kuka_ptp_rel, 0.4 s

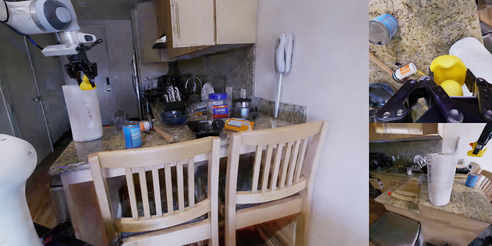R joints 8 -23 11 -121 4 112 4, 463 182 283, 23 6 -97, -23 97 1, 52. Camera -165 -552 330, 88 39 -27, 39 -92 -6

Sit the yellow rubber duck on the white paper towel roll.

PTP_REL {A1 0.32, A2 7.08, A3 3.90, A4 10.19, A5 -2.27, A6 -3.36, A7 7.33}
GRIP(11.4)
